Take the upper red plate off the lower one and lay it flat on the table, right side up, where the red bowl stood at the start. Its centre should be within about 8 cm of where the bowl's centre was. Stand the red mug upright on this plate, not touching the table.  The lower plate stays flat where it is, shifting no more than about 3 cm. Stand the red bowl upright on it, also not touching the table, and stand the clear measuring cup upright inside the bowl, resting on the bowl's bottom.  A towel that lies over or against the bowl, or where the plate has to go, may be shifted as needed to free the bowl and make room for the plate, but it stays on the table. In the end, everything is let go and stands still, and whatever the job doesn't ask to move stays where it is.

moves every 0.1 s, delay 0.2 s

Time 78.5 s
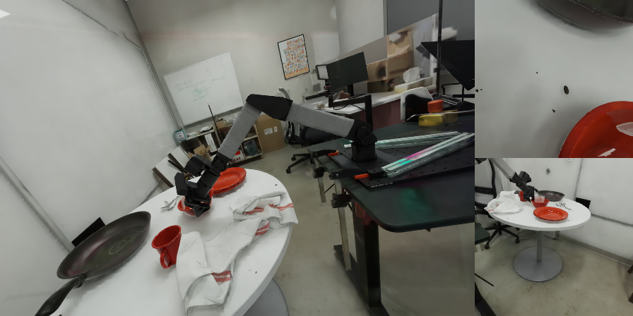C517 R425594393423563499470465589044

hold
R500500499500500500460
R500500499500500500460
R500499499500500500471
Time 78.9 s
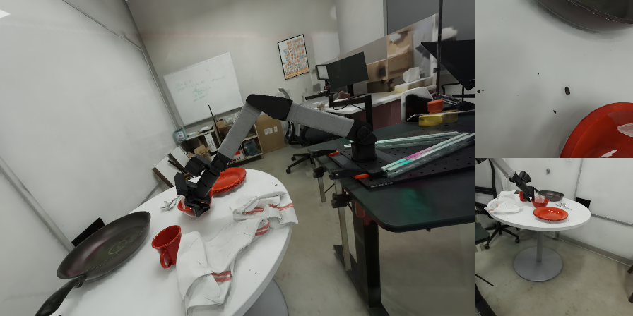C517 R424593393423563498470465589037

R501500499500500500493
R501500499500500500495
R501501500500500500495
R501500500500500500495
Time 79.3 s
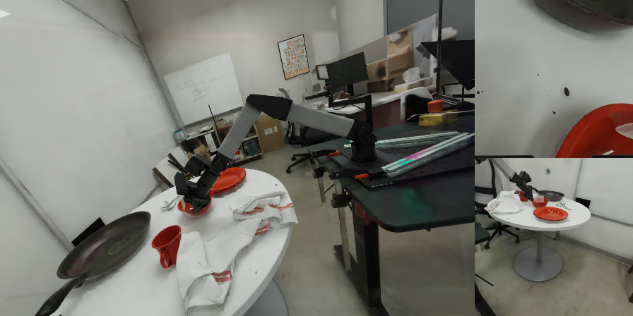C517 R424593393422563498470465589006

R502489499
R502478498
R506462499500505500495
R510445500501509500495
R521433509501516503495
R531424517502522506495
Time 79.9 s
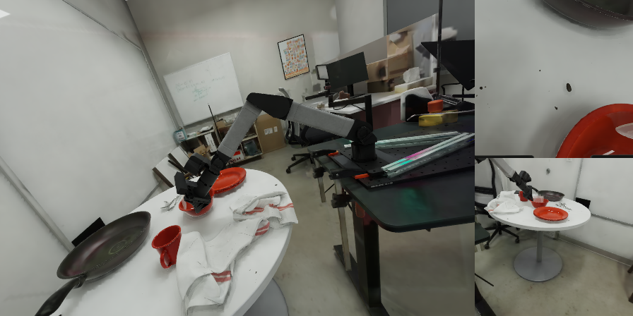C517 R426593393425566499469467589006

R523432514502517507495
R511447509503512507495
R504467504503506505495
R506480502502504502495
